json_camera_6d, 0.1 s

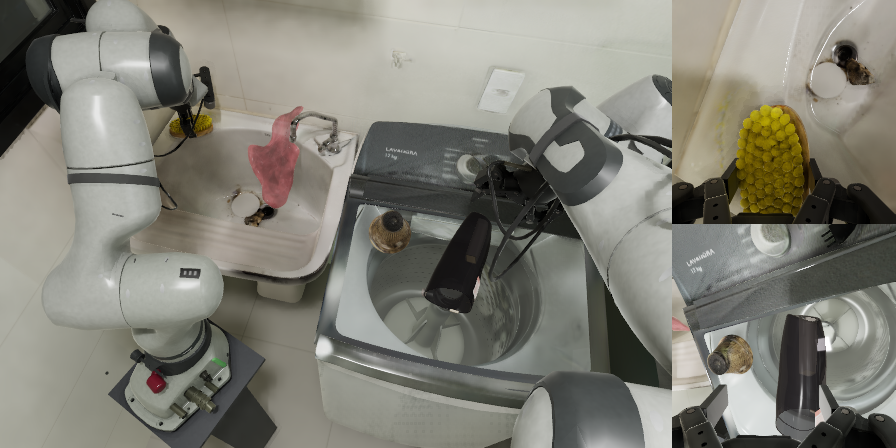R 297 -26 828, -29 37 88, 85 51 7, 88. L -431 -292 1310, -4 41 91, 24 89 -39, 66. Camera 1282, 0 -54 -84
{"right": {"position": [0.297, -0.026, 0.828], "rotation": [0.429, -0.776, 0.462, 0.855, 0.515, 0.069], "gripper": 0.088}, "left": {"position": [-0.431, -0.292, 1.310], "rotation": [0.971, -0.199, 0.135, 0.237, 0.891, -0.389], "gripper": 0.066}}

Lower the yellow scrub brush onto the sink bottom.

{"right": {"position": [0.297, -0.026, 0.828], "rotation": [0.430, -0.776, 0.462, 0.854, 0.515, 0.070], "gripper": 0.088}, "left": {"position": [-0.430, -0.293, 1.308], "rotation": [0.971, -0.199, 0.135, 0.236, 0.891, -0.389], "gripper": 0.026}}
